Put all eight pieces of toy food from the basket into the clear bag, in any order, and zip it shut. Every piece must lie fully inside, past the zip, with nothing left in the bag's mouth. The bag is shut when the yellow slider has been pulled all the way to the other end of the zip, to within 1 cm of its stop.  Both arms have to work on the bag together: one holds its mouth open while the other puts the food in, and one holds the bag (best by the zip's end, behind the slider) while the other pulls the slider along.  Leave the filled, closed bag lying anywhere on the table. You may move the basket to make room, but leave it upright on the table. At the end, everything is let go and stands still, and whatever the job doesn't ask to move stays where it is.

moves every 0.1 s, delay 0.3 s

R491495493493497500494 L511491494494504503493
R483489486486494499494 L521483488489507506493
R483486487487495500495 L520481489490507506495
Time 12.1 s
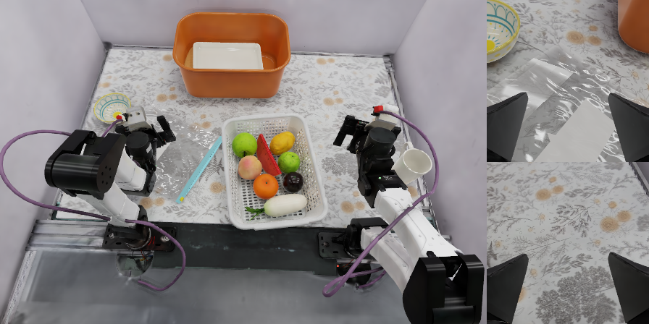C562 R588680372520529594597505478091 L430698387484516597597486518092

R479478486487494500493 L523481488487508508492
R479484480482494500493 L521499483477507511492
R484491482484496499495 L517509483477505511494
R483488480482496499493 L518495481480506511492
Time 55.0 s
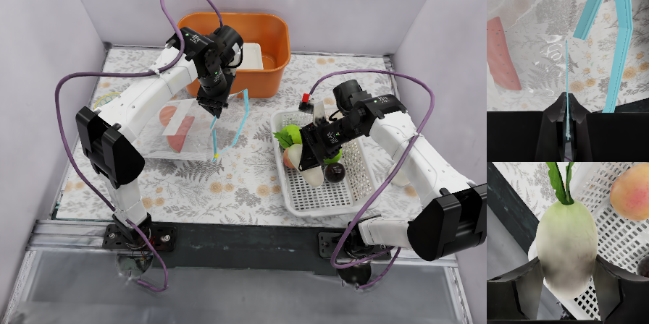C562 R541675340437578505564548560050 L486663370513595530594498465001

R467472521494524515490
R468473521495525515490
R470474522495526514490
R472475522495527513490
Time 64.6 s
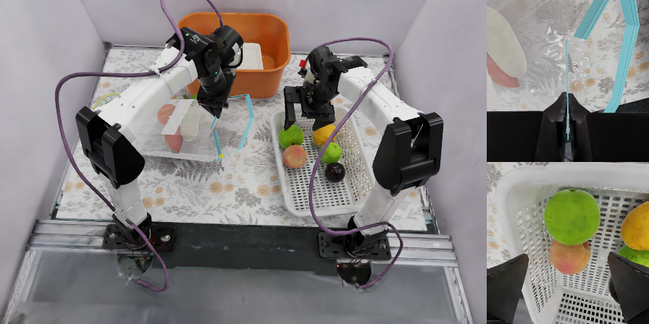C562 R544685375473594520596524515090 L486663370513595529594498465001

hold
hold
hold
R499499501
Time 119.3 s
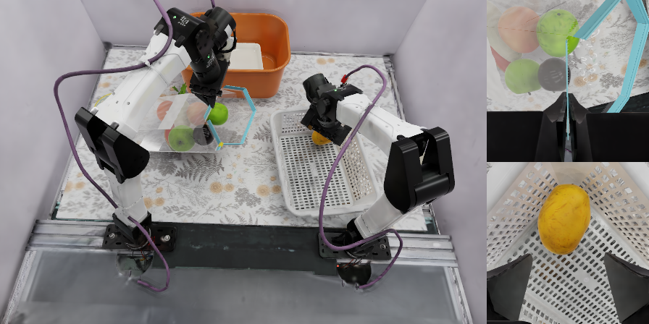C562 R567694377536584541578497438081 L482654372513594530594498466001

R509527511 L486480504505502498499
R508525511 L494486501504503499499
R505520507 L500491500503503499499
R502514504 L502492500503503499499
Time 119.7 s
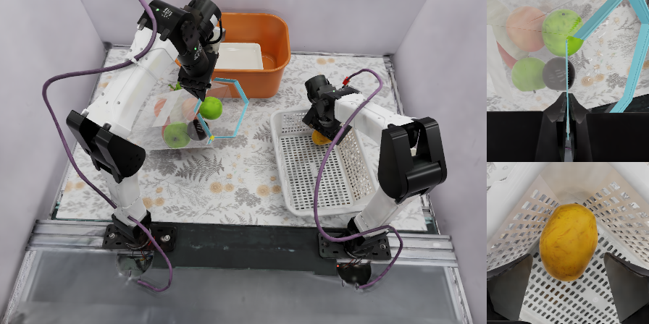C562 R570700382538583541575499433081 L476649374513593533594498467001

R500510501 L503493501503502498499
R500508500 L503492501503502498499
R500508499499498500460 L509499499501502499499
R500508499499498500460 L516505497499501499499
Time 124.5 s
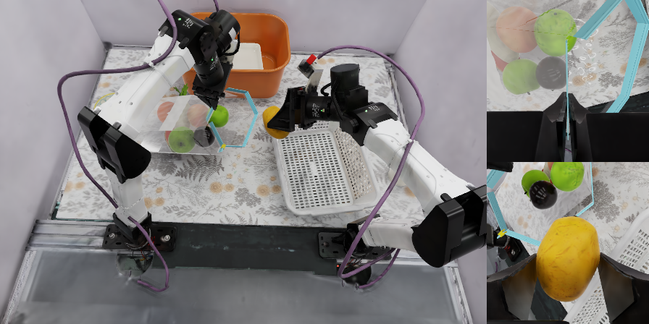C562 R521658363420545540560554559065 L484655371513595529594498465001

R497492498502498502490
R499494500
R500495501
R501496501
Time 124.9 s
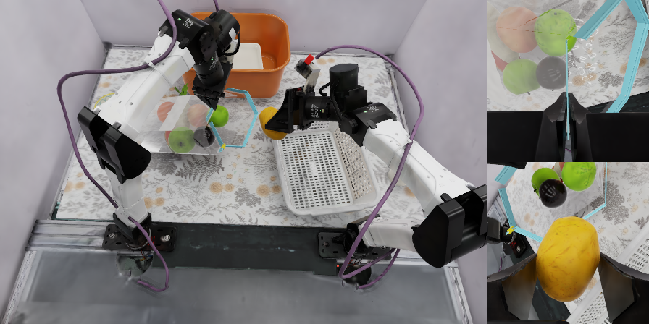C562 R519656361417542536555555563065 L484655371513595529594498465001

R501496501
R501496501
R501496501
R501496501
R501498501
hold
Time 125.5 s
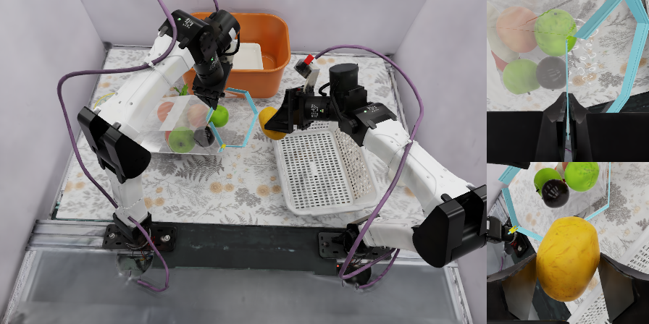C562 R518656361416541535554555564065 L484655371513595529594498465001

hold
R501502501
R501502501
R501502501
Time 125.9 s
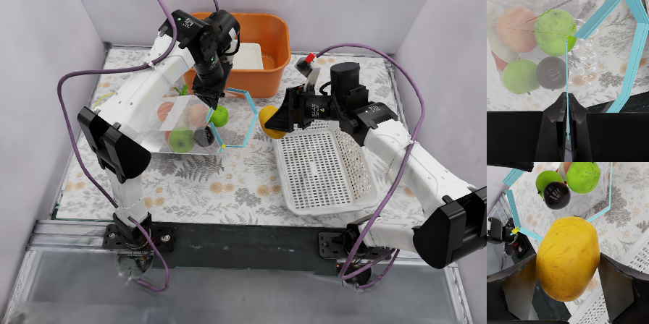C562 R518654361416541536554555564065 L484655371513595529594498465001

R501502501
R501502501
R501502501
hold
R486503504498501501490
R471503507496502503490
R462504510494502504490
R456503513493504506490
R455500516493506507490
R458497516494506508490
R458503513496505507490
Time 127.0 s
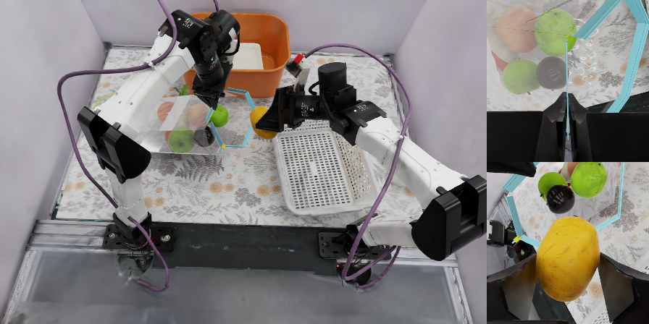C562 R511656362416541534553557563065 L484655371513595529594498465001

R460511511497505506490
R464520504498504505490
R467526498498503504490
R469527495499503503490
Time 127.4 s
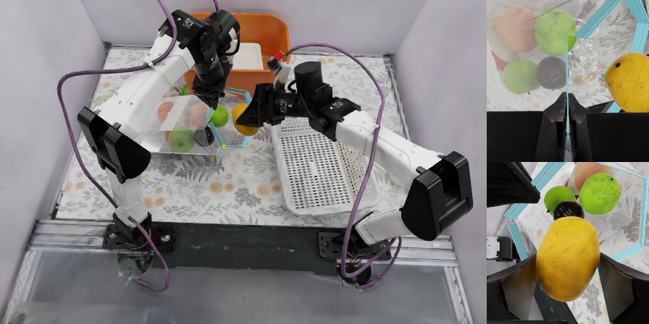C562 R499659365415540535553562558065 L484655371513595529594498465001

R468530494498503502490
R476523497498503501490
R487516499498503501490
R497510501498503501514
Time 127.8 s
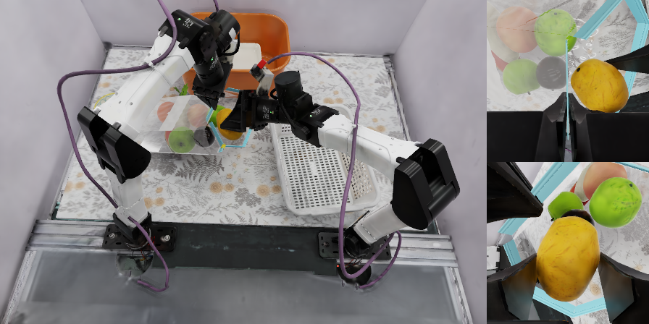C562 R489664364414537535551564558065 L484655371513595529594498465001

R500508501499503501514
R500510499498502500513
R500511498
R500511498497501499500
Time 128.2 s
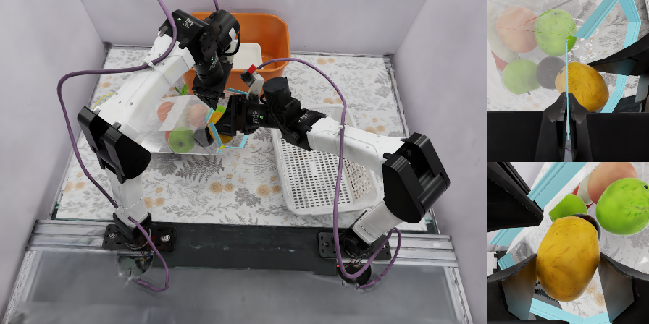C562 R484666364414536536551564558070 L484655371513595529594498465001

R500509497
R500508497
R512498498
R524488499
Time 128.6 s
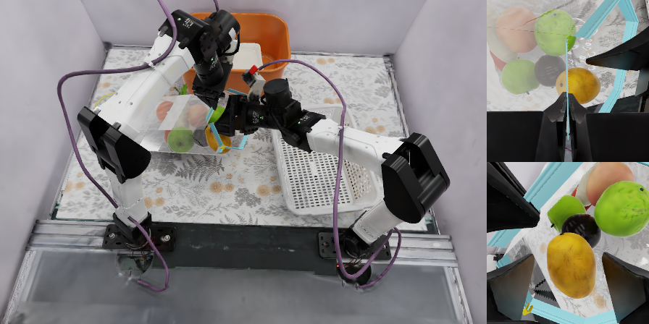C562 R484667365414535537551565557077 L484655371513595529594498465001

R534480500
R542471499
R544465498
R539467495
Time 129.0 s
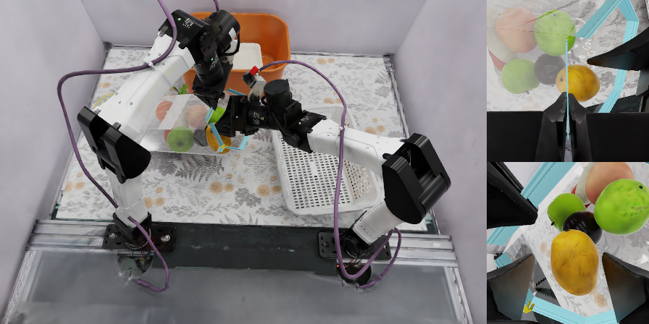C562 R486667364415536537552565555077 L484655371513595529594498465001

R529475489496500500493 L494494503502500499499
R520480484493502501493 L488488505503500499499
R507489477488507502482 L482483506504500498499
R499497473483511503487 L478479508505500498499
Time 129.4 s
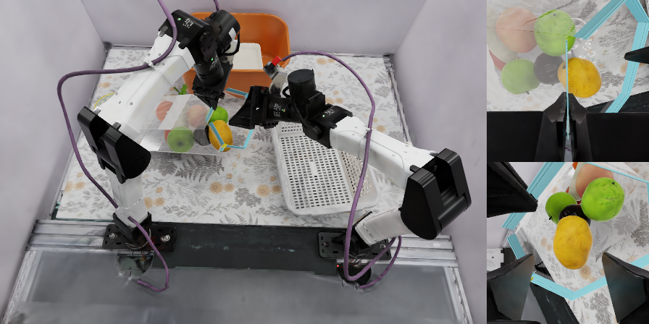C562 R498660365416537539554566552076 L484655371513595529594498465001

R492507469480515503479 L476477509506501498499
R489513469477517502488 L477477508506502499499
R488514474477519502485 L485483506505502499499
R489511478478521503493 L492490504503502500499
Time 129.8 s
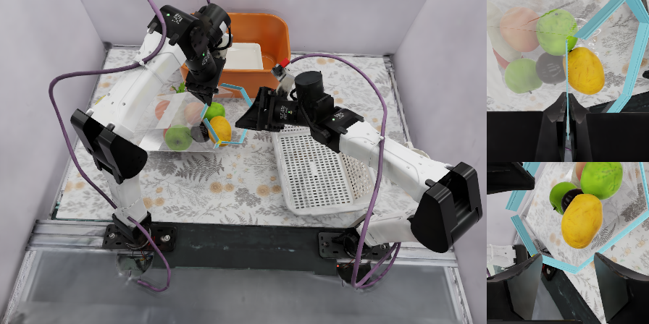C562 R499658359417539540555572542057 L480651372514594532594497467001

R488510480479522504490 L497495502
R488510480479522504494 L499497502
R486508481479523504490 L499497503
R486508482479523504494 L499497503
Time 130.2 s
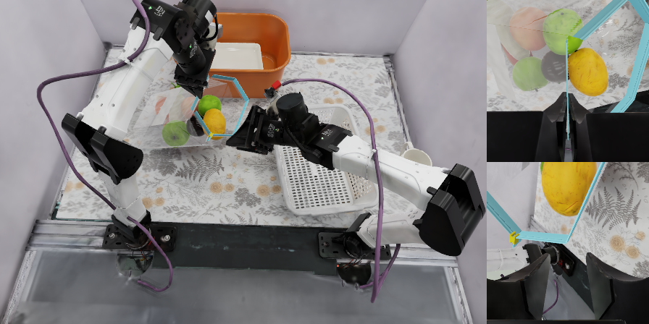C562 R493664348422548541558580517040 L475647374515592535594498466001

R492506491484518502500 L503509503499501499499
R499506500490513500500 L506524504497501498499
R504504508495509499500 L509536504495501497499
R505501507498506499500 L510542506494500496499
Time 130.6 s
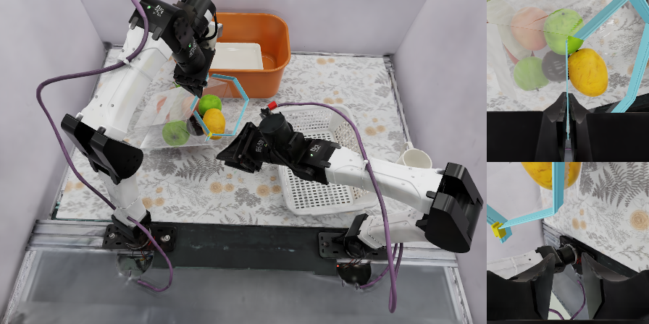C562 R486667339427552543555583492031 L475646374515592536594498465001

R505500507499504499500 L511538508496500496499
R505500506499503498500 L511532510498499495499
R504500504 L511526508499499495499
R502499502 L508516506500499496499
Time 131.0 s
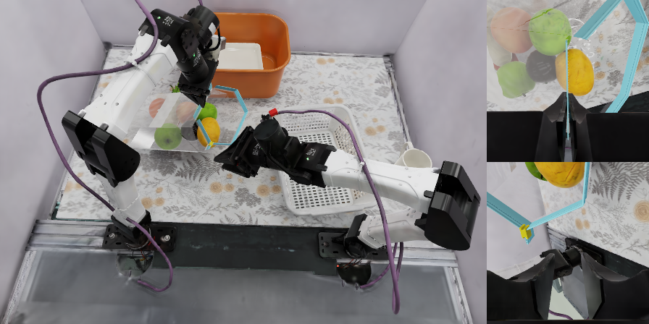C562 R485668339429554545553583483030 L476656373516594528593495464001

R501496503 L507514504499499496499
R499494503 L506513503499499496499
R498493503 L506516502498499496499
R497493502 L506516501497499496499
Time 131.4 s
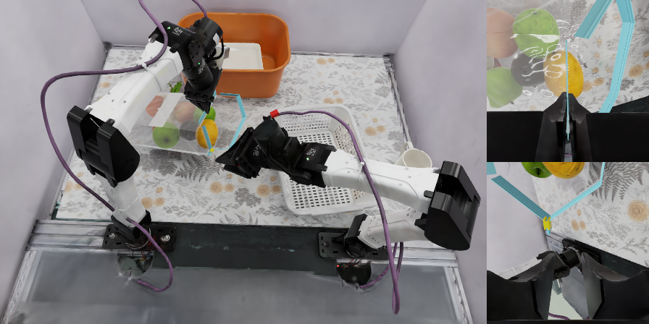C562 R487670339431557545555581481030 L479663374518595527593493464001

R497494501 L506515501497499497499
R498497500 L507514501497499496499
L507516500497499497499
L507515500497499497499
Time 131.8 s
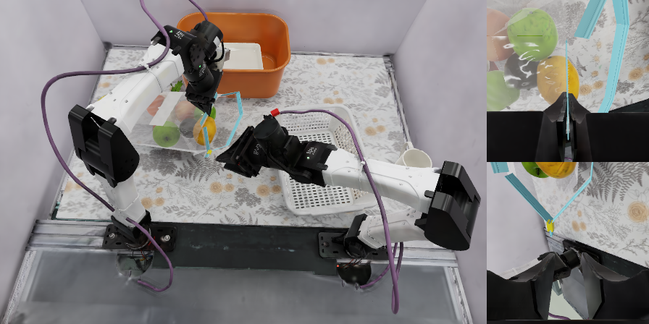C562 R487669340432557546555582481030 L479666375519595526593491464001

L507513499497499497499
L507510499497499497499
L506509499497499497500
L506509498497499497500
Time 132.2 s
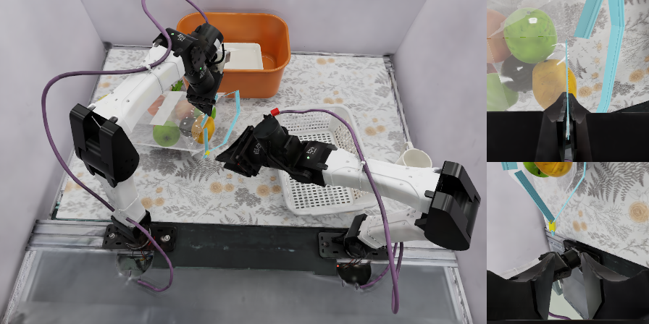C562 R487669340431556546554582481030 L479668375519595526593491464001

L506509498497499497500
L506508498497499497500
L505505498497499497500
L504504497497499498500
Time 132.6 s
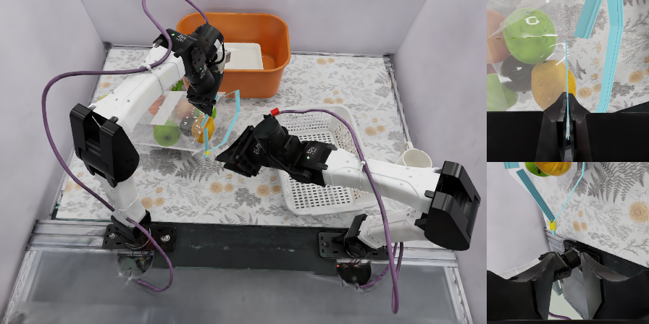C562 R487669340431556546554582481030 L480669376520595526593491464001

L502503497
L500504497
L499503498
L499504498
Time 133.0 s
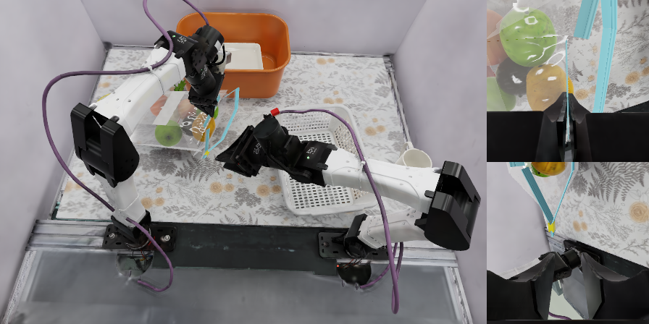C562 R486669340431556546554582481030 L481669376522594525593488464001

L498503498
L498503498
L498503498
L498503498
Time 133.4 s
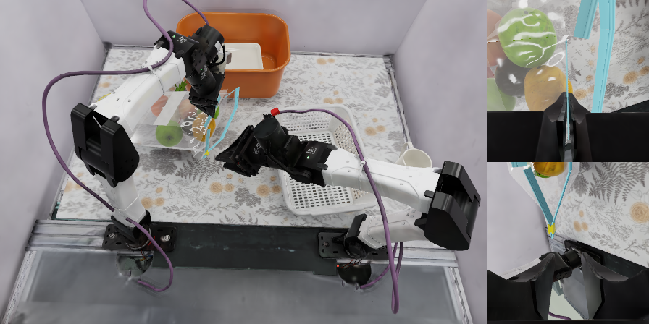C562 R486669340431556546554582481030 L481669375523594525593487465001

L498502498
L498501498
L498501498
L498500498
L498500498
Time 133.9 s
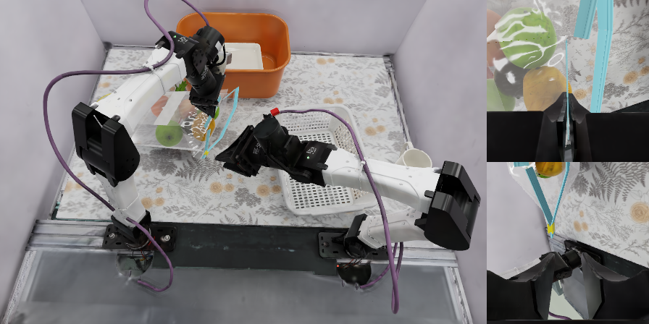C562 R486669340431556546554582481030 L482670375522594524593487465001

L498500499
hold
hold
hold
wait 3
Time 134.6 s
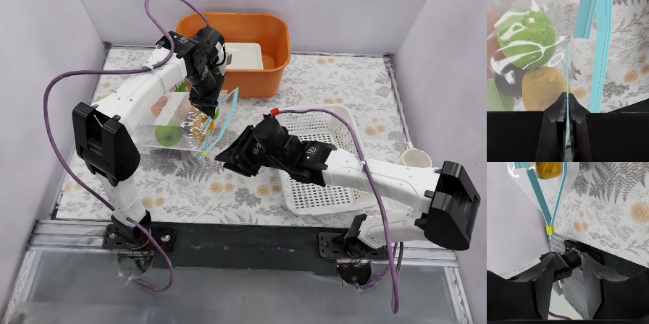C562 R486669340431556546554582481030 L481670375522595523593487465001

hold
R490498504
R482496507
R480496508
R483499508500501499500
R486501506
R487502505
R489503502
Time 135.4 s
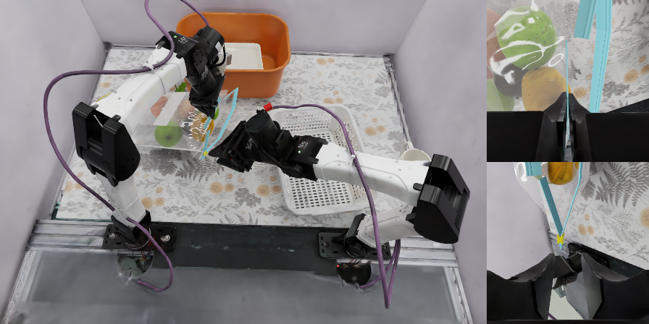C562 R482667343431556546554582481030 L481670375522595523593487465001

R492504501
R492503500
R492503501
R491504501
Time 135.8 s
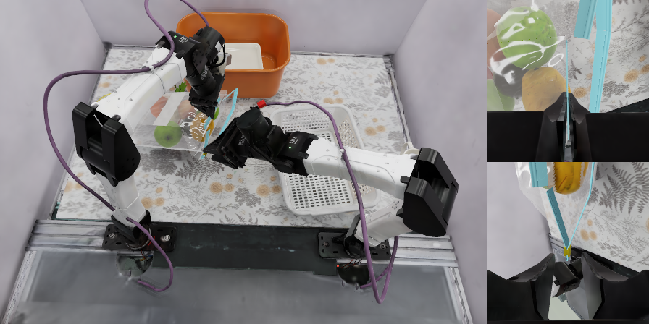C562 R478668346432557547555581481030 L481670375522595523593487465001

R493503501
R495502499
R497499498
R498498498
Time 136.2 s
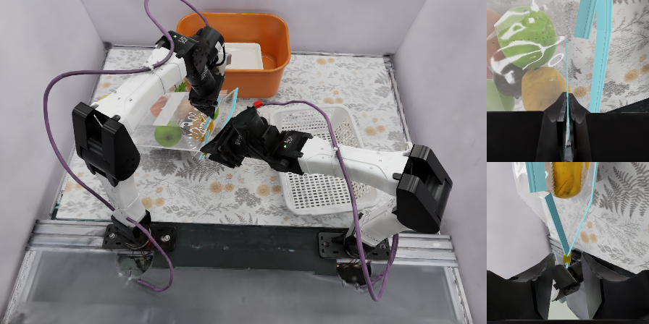C562 R476670347433557547555581480030 L481670375522595523593487465001

R498499498
R498499497
R498499498
R499500498
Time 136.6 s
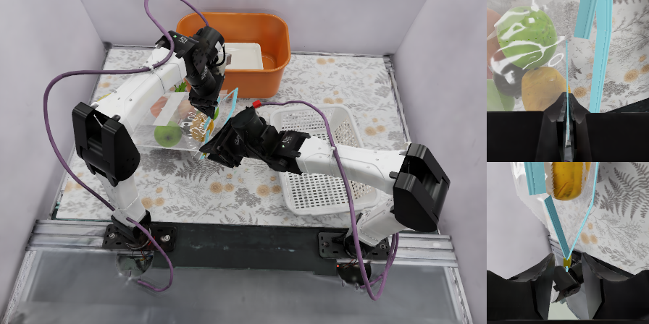C562 R476670347432557547555581481030 L481670375522595523593487465001

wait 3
R504499500500500499491
R507497501500500499491
R507497501500500499486
R507497501499500499491
